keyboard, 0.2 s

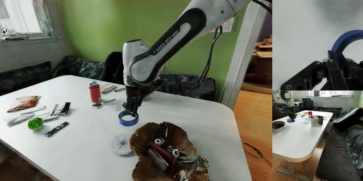R -21 388 542, -2 100 2, -64 0 -77, 12. Camera 439, -1 43 90, 100 3 0

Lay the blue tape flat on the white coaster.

> a20 r1 s40 x12
